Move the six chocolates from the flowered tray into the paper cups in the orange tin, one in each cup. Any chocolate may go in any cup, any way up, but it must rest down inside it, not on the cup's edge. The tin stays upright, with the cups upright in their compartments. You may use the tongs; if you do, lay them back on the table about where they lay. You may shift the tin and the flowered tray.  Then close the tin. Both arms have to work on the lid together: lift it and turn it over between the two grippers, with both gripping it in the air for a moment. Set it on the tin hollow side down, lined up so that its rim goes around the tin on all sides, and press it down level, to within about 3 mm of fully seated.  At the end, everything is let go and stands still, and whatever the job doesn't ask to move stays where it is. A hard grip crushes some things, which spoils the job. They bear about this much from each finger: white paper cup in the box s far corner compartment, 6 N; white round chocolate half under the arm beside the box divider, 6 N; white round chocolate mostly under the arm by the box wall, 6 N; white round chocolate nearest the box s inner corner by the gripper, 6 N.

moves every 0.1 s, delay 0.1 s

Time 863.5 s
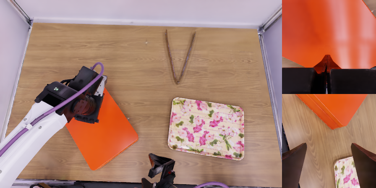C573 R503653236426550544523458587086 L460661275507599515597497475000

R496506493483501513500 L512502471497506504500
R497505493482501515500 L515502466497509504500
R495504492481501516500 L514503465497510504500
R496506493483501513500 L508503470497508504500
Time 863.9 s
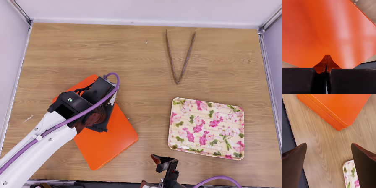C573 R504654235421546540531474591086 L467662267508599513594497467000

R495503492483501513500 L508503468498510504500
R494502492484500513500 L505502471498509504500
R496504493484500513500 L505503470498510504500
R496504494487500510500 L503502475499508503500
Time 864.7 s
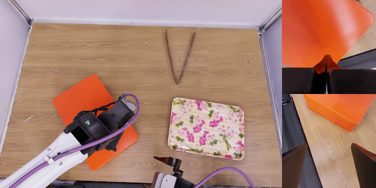C573 R505653233415538535537495593086 L474662255509599511587497451000

R495506498496499501500 L498503486499504503500
R496506499497499500500 L498503486499504503500
R497504499 L498503486499504503500
R499502500 L498502487499504503500
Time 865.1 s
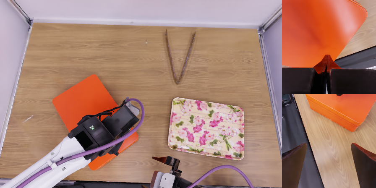C573 R504654233414539534536499593086 L476662253509599511585498448000

L496502490499503503500
L494502492500502503500
L493502494500501503500
L493502494500501503500
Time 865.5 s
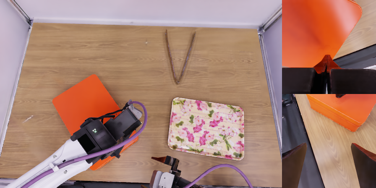C573 R504654233414539533536499593086 L477662252510599510584498446000

L493501495499501503500
L493502495499501503500
L493501495
L494501496
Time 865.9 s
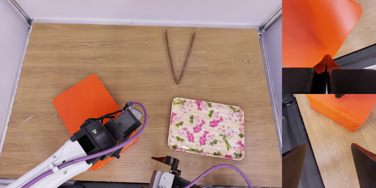C573 R504654233414539533536499593086 L476663251509599510584498446000

L495500497
L496500498
L497500499
L497500499
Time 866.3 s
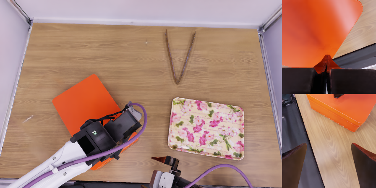C573 R504654233414539533536499593086 L476663251509599510584498446000

hold
hold
hold
hold
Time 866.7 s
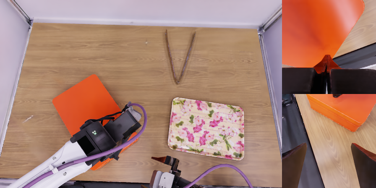C573 R504654233414539533536499593086 L475663250508599510584498446000

hold
L494500510501497500500
L487500520501494500500
L479500530501492500500
L474500539502490500500
L473499542502490499500
L475499542502491499500
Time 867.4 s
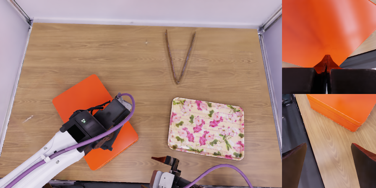C573 R504654233414539533536499593086 L467663259506599511589499455000

L477499544502491499500
L480499546503491499500
L481499548503492499500
L480499549503491499500
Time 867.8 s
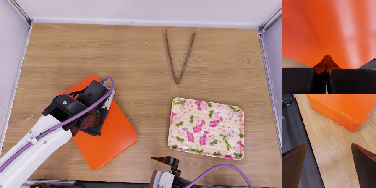C573 R504654233414539533536499593086 L458663269504599512594500466000

L479499550503491499500
L478499550503491499500
L478499549503491499500
L477499549503491499500
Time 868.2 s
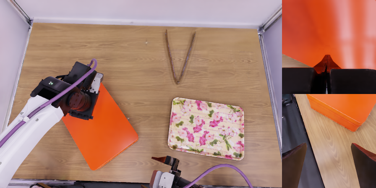C573 R504654233414539533536499593086 L450663282503599514597500477000

L477499549502491499500
L476499548502490499500
L475500547502490499500
L474501545501490499500
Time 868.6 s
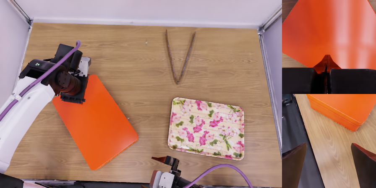C573 R504654233414539533536499593086 L443662295502599517599500488000

L474501545501490499500
L474501545501490499500
L473502544501490499500
L473502543501489499500
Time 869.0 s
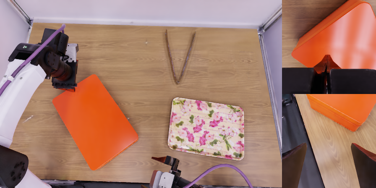C573 R504654233414539533536499593086 L435662307501598518600500499000

L477509536501491500500
L482516528500492500500
L490525516500495500500
L495528512500496499500
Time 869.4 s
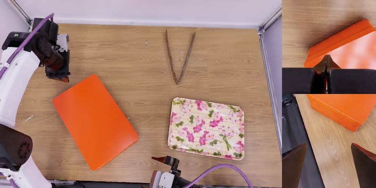C573 R504654233414539533536499593086 L429665314499599517600500505000

L497530511502497499500
L498534510502497499500
L500530508502497499500
L502522508503497499500
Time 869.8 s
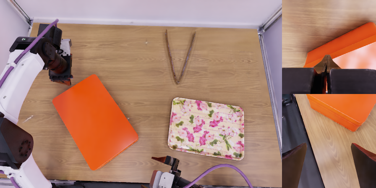C573 R504654233414539533536499593086 L429672313499599515600501505000

L504514506504497499500
L505508503504497499500
L506504501504497498500
L506498500504497498500
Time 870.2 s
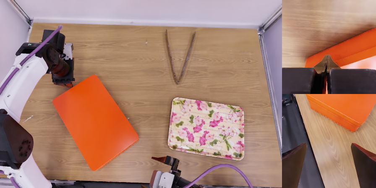C573 R504654233414539533536499593086 L428677312497599515600502506000

L506490504504498498500
L504485508504498498500
L504474508504498498500
L504462509504498498500
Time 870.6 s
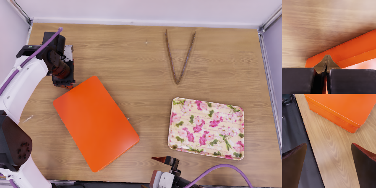C573 R504654233414539533536499593086 L429676311497599515600502507000

L507452506504499498500
L510448500504501498500
L518462484502504498500
L525474472501507498500
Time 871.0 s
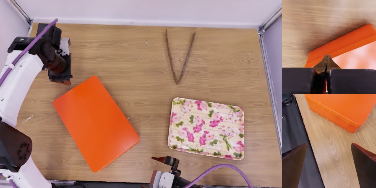C573 R504654233414539533536499593086 L430665312498598517600501506000

L529485465501510498500
L530494462500511498500
L530498465500511498500
L530499469501511498500
